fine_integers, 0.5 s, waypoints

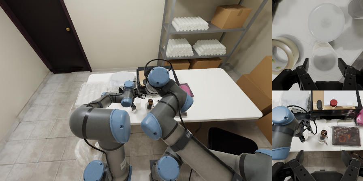R 372 -139 434, 47 -1 -88, -1 -100 1, 87. L 510 6 80, 1 1 -100, -87 -50 -1, 69. Camera -82 -50 982, 66 0 -75, -4 -100 -3
37237,-13925,43372,30370,-182,7638,8716,51026,593,7955,-27114,15629,-53,6932

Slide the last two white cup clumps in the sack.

37238,-13925,43373,30370,-182,7638,8719,37605,14184,10578,-27096,16096,-504,6965
